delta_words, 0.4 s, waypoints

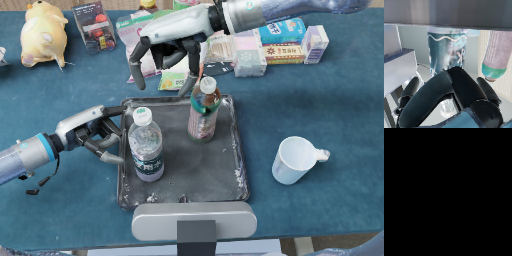R -31 445 344, -16 65 -74, -99 -10 13, 54, tips -29 87 119, -52 136 133, -39 71 72, -53 67 67, -67 70 56. L -101 595 332, 94 -12 -33, 33 1 94, 88, tips 19 74 134, 35 151 144, 40 64 97, 48 68 75, 62 72 65. Camera 715, 3 85 52, 100 -4 0

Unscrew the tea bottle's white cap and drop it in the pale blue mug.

R right 72 down 22 away 41 tipnear 16 cw 25 tipleft 7 open 30t497493505i499509499 L right 4 up 57 away 48 tipaway 15 cw 16 tipleft 14 close 9t500502499i500498500
